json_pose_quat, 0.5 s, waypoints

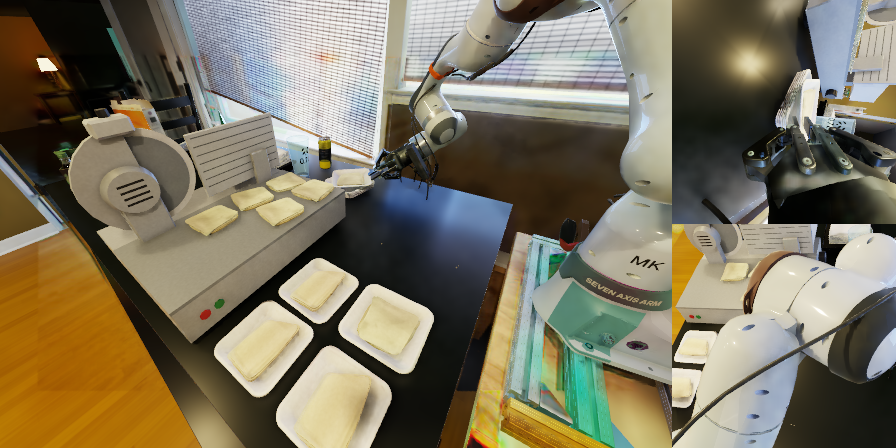R 611 -272 64, 68 49 -54, 45 30 84, 17. Camera 198 494 473, 50 -63 -59, -80 -60 -4
{"arm": {"position": [0.611, -0.272, 0.064], "rotation": [0.214, 0.407, 0.778, 0.429], "gripper": 0.017}}

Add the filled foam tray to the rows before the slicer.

{"arm": {"position": [0.625, -0.264, 0.056], "rotation": [0.218, 0.409, 0.775, 0.430], "gripper": 0.016}}
